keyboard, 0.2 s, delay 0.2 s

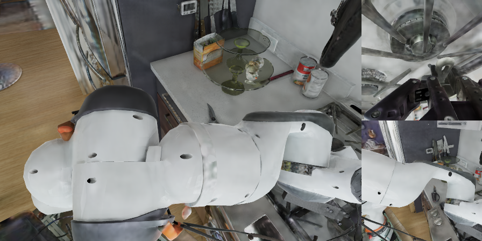R 357 683 412, 6 80 60, -93 -18 32, 18. Camera 779, 0 75 66, 100 0 0

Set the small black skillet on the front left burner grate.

> a1 f5 s8 x18
